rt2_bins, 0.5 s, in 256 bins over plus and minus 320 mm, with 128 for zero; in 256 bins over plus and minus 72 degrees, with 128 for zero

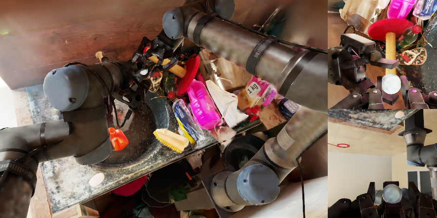R 460 -88 298, -47 81 -34, -87 -50 0, 48. L 451 -76 307, 41 -71 -57, -28 50 -82, 26. Camera 101 120 794, 36 -36 -86, -42 -89 20

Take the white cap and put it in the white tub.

0 128 128 128 128 128 128 255 128 128 128 128 128 128 255
